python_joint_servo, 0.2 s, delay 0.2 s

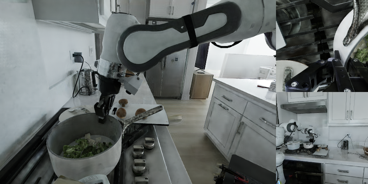R joints 22 15 8 -98 2 124 -4, 589 346 138, 13 15 -98, -53 85 6, 7. Camera 225 584 408, 61 -71 -35, -75 -66 5
arm.servo_j([0.389, 0.263, 0.135, -1.708, 0.035, 2.158, -0.072])
arm.gripper.move(0.007)

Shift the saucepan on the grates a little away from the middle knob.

arm.servo_j([0.382, 0.303, 0.143, -1.677, 0.060, 2.144, -0.108])
arm.gripper.move(0.000)
